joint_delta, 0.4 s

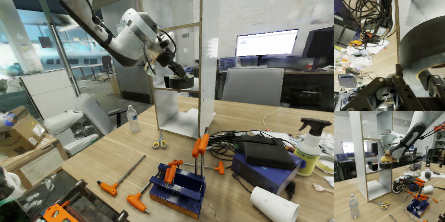R joints 12 15 -11 -110 -49 146 81, 717 -39 386, 47 -44 -77, 67 74 -1, 31. Camera 126 -340 534, 73 53 -43, 55 -83 -9

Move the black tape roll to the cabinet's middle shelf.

R482637512681567473450469
